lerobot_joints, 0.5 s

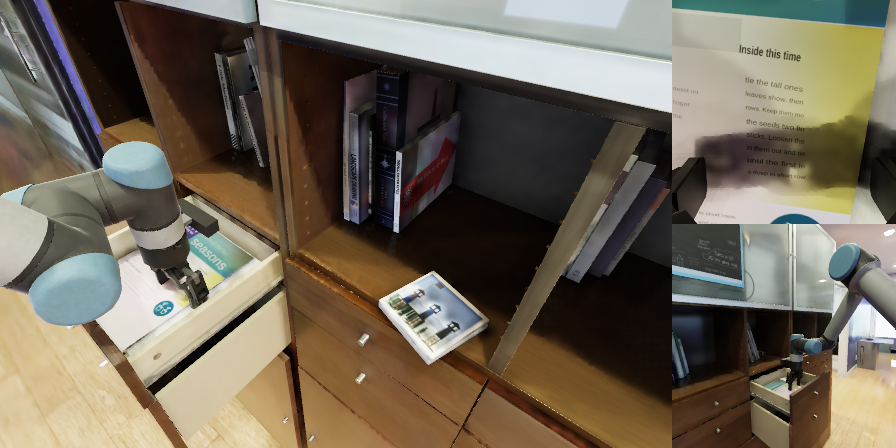R joints -195 -47 104 -145 -84 -21, 615 -2 -107, -1 10 -99, 10 -99 -10, 85. Camera 458 -510 430, 59 49 -64, 64 -77 0
{"j1.pos": -195.0, "j2.pos": -46.7, "j3.pos": 103.9, "j4.pos": -145.1, "j5.pos": -84.3, "j6.pos": -20.8, "grip.pos": 100}

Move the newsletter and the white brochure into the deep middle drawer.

{"j1.pos": -194.4, "j2.pos": -46.8, "j3.pos": 104.4, "j4.pos": -145.3, "j5.pos": -84.1, "j6.pos": -20.2, "grip.pos": 100}
